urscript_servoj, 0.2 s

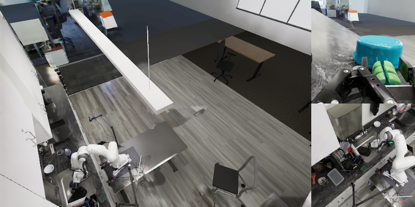R joints -25 61 14 -105 -82 80 -18, 373 -344 177, -48 -87 -8, -88 47 7, 53. Camera 81 1093 2381, -38 -58 -72, -84 54 0
servoj([-0.4429, 1.0631, 0.2426, -1.8391, -1.4291, 1.4047, -0.3091])
rq_move(101)

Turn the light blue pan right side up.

servoj([-0.4035, 1.1608, 0.2169, -1.7380, -1.4092, 1.3304, -0.3493])
rq_move(100)
